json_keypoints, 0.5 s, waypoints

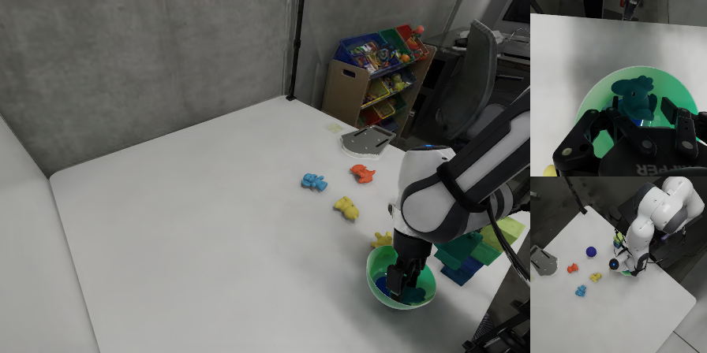R 372 111 48, -37 13 -92, -14 97 20, 66. Camera 283 534 641, 66 -36 -66, -46 -89 2
{"arm": {"points": [416.4, 95.0, 158.6, 378.0, 69.2, 39.8, 365.8, 153.1, 56.9]}}

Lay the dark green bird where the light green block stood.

{"arm": {"points": [416.5, 95.1, 159.6, 378.1, 71.2, 41.2, 366.2, 150.6, 57.3]}}
